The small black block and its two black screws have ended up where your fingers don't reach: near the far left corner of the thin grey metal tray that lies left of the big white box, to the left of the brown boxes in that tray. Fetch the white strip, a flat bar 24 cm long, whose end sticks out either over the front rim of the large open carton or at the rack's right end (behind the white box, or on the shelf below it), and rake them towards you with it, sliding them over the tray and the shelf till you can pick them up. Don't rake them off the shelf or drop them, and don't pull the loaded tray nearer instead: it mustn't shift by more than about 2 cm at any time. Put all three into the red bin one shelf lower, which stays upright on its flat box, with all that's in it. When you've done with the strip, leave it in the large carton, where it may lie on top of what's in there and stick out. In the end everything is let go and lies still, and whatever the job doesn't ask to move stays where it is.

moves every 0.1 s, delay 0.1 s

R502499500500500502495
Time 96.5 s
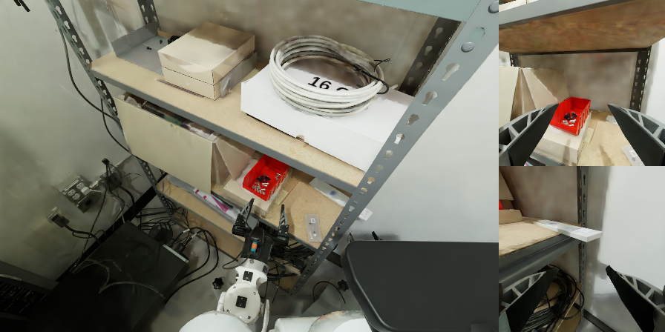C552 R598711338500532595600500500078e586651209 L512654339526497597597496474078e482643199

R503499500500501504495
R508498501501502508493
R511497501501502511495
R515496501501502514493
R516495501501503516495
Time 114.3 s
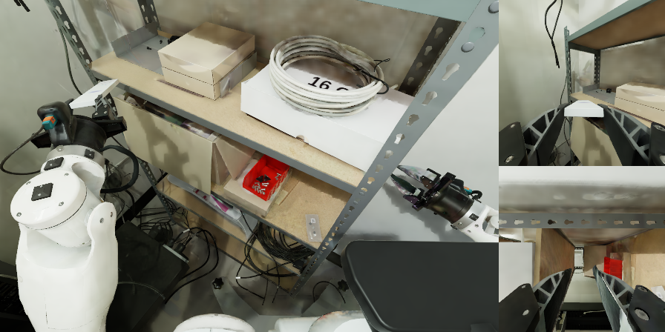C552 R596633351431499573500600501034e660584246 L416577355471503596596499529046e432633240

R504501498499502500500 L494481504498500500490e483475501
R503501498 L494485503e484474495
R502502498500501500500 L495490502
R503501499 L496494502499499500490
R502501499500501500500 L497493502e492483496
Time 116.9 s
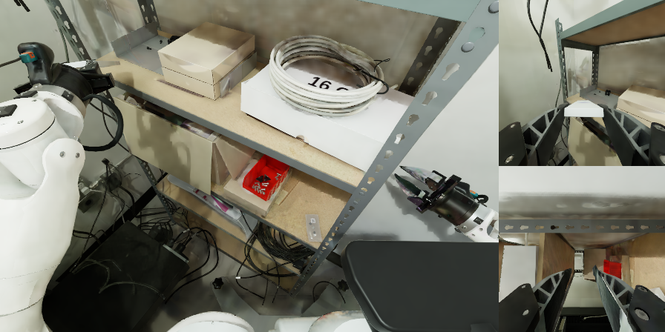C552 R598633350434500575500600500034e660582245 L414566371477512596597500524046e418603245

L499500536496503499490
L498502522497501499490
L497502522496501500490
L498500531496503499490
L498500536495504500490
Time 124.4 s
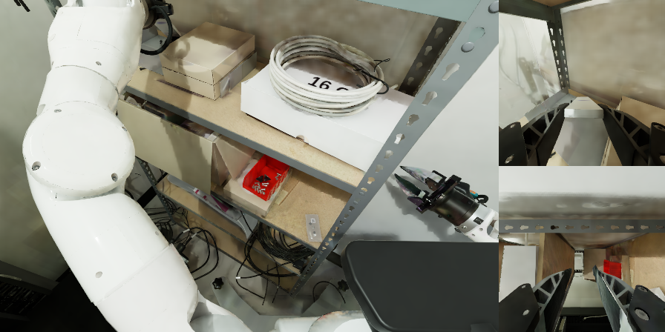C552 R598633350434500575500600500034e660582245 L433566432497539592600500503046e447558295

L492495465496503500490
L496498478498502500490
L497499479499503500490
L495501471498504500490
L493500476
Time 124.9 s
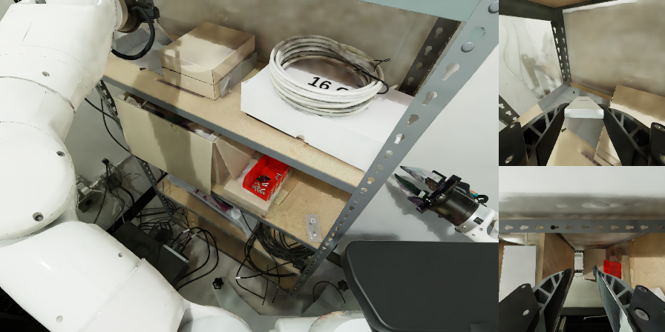C552 R598633350434500575500600500034e660582245 L429565417502543590600500498046e437556283

L496500476499502499490
L496501469499503500490
L494500475
L496500476499503500490
L495500469498504500490
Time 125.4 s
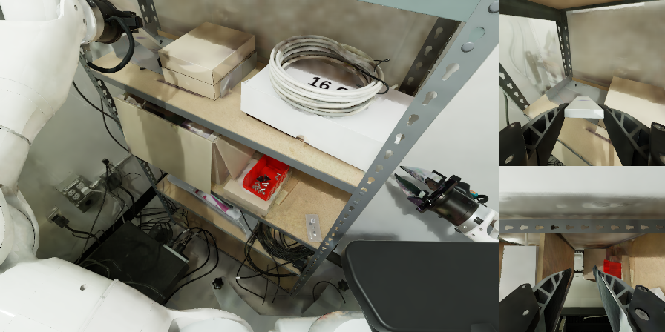C552 R598633350434500575500600500034e660582245 L427564405506544590600501494046e429559271

L494500476
L497499477500502500490
L497500472499503500490
L498500479
L500499483e496502486
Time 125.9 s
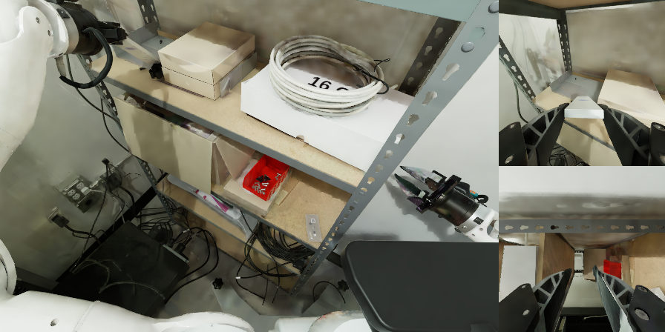C552 R598633350434500575500600500034e660582245 L424564392509545589600499490046e424564261

L500500482499501500490e497502485
L497500485
L499500489
L501501490499500500490
L501496494501500500490e500498493
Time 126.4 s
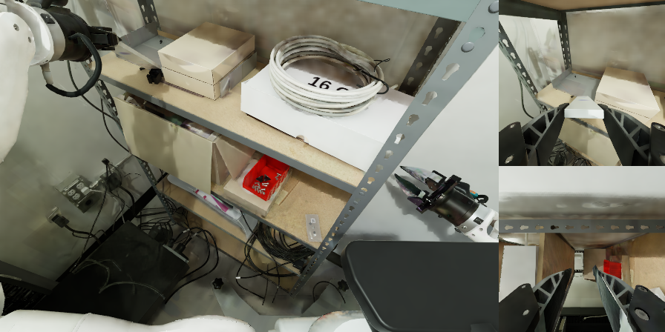C552 R598633350434500575500600500034e660582245 L423563385509546588599500490046e422566256

L501491498503500500490e501496493
L500490499504500500490
L501490499505501500490
L500495500
L501498500e501497498
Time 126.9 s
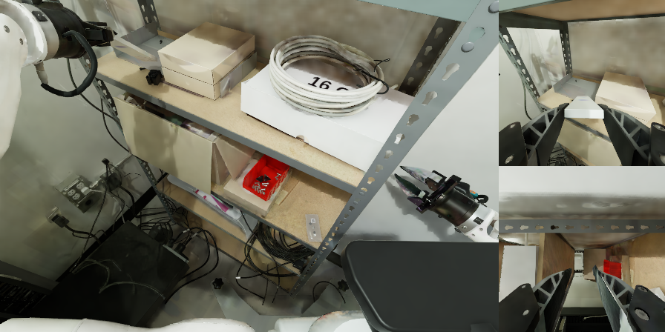C552 R598633350434500575500600500034e660582245 L423559384510540591599500490046e422566254

Le501496498
hold
hold
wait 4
L500501506500499500490
L500502511
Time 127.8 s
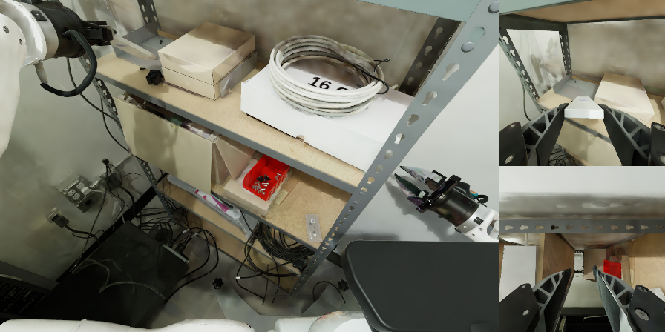C552 R598633350434500575500600500034e660582245 L423559385510540591599500489046e423564255

L500505523500497500490
L500506532501496500490
L499508536500496501490
L498508536500496500490
L498507533500496500490
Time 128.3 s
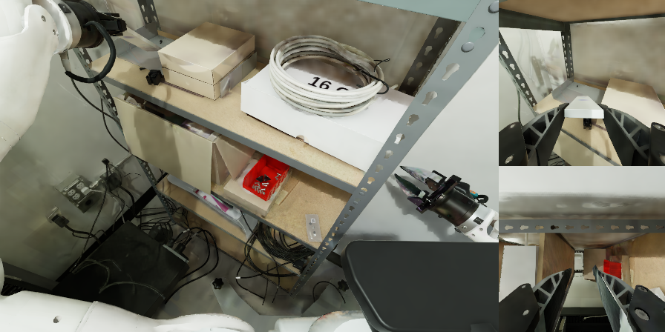C552 R598633350434500575500600500034e660582245 L424560401505538592600499495046e428557264

L498507533500496501490
L499506535501496501490
L499506532501497501490
L498507532500497500490
L499506535501496500490
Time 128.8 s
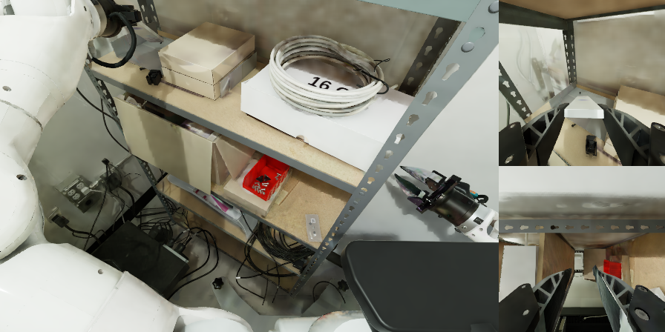C552 R598633350434500575500600500034e660582245 L423563417500537593600500501046e437554280

L500506533501496500490
L499510532500497500490
L498513533501497500490
L498511522
L498512515500498501490
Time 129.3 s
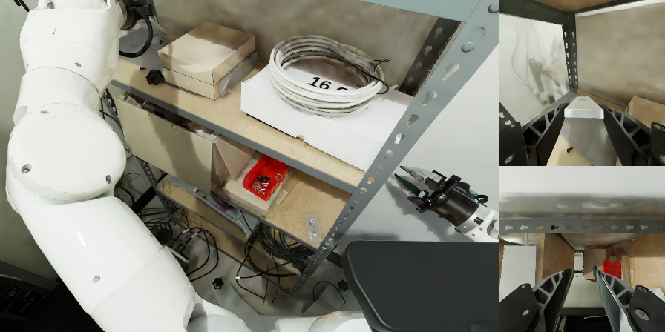C552 R598633350434500575500600500034e660582245 L424568433495535594600500505046e447558296

L497513514
L501515510
L499512504
L499503496499499499490
L500501491497499499490
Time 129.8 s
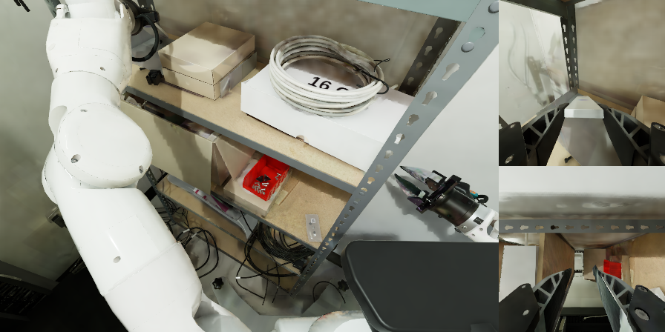C552 R598633350434500575500600500034e660582245 L423572436493535593600500507046e450561299

L502493481495500499490
L502491474493500500490
L502490468493500500490
L504491465494500500490
L504493464495500499490
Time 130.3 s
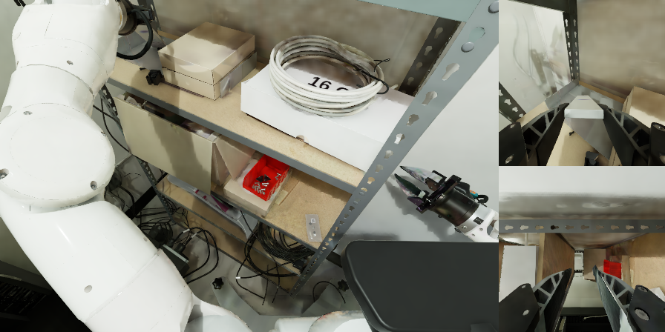C552 R598633350434500575500600500034e660582245 L424568423493545589600500508046e444554289

L505496464496501499490
L504498477
L503498477498501500490
L503499469497500500490
L502498476
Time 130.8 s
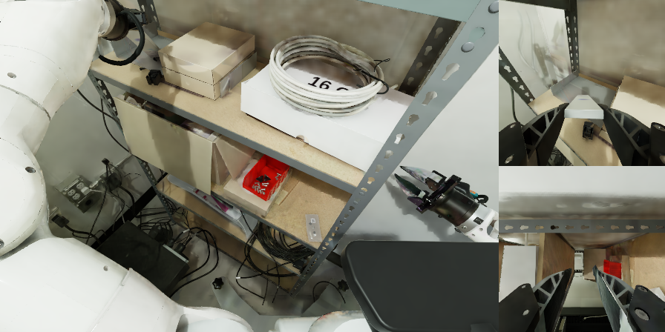C552 R598633350434500575500600500034e660582245 L424567407493550586600500508046e436552275

L505498477498501500490
L504499470496500500490
L502497469
L504498473498501500490
L503500481
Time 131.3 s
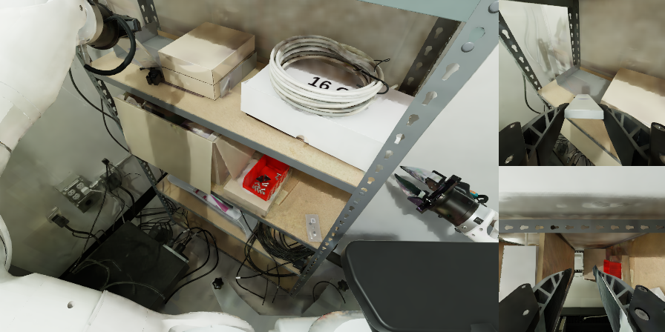C552 R598633350434500575500600500034e660582245 L426566394494554584600500507046e431553265

L502499488e500495488
L501495493502500501490e502493489
L500489495504500501490
L499484486508501501490
L497482477511501501490
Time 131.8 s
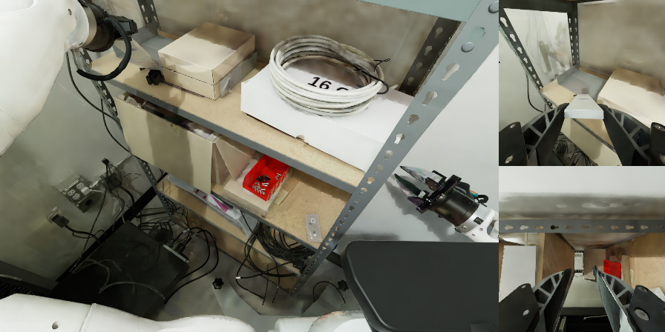C552 R598633350434500575500600500034e660582245 L426562389494548587600500507046e427557257

L497491470510502500490
L497500467509502500490e478551474
L498503473507502500490e484548483
L498505473506502500490
L496507470507502500490
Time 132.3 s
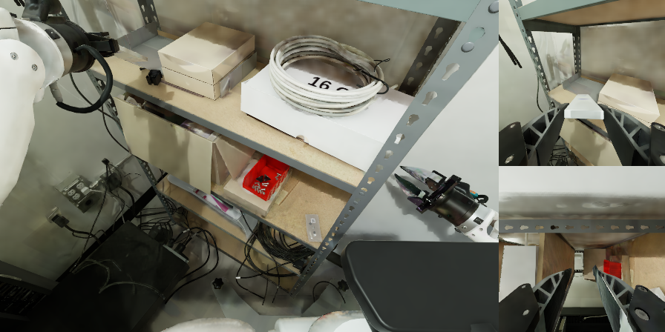C552 R598633350434500575500600500034e660582245 L420562373493537593600502507046e419578248

L506500484507504498490e499543501
L493502475506501501490e500528480
L486510469505500501490e502532473
L484510466506499501490e503533470
L485509468505498501490e504528472
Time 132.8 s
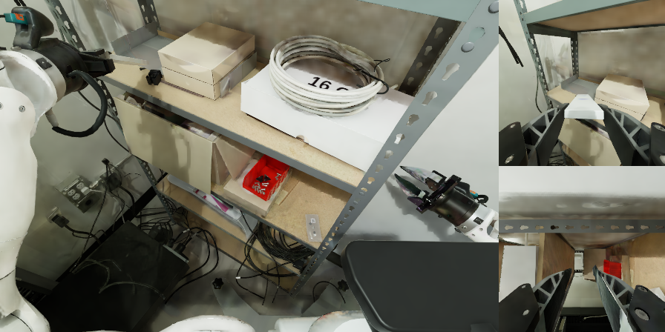C552 R598633350434500575500600500034e660582245 L421564366499528596600499501046e418598248

L492506479503499501490
L500504489
L498503492501500500490
L499502493
L499503493501501500490
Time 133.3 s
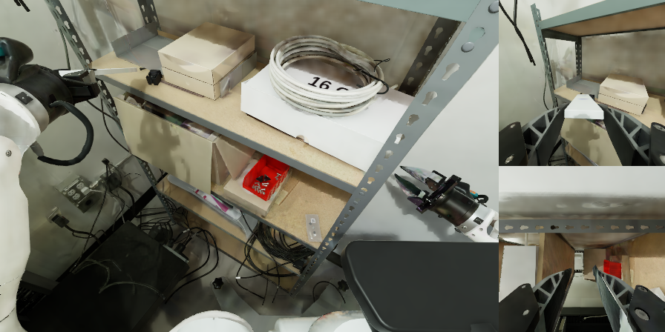C552 R598633350434500575500600500034e660582245 L419565359498524597600499502046e419606240

L499503493502501500490
L498504493
L499502494
L500501497
hold
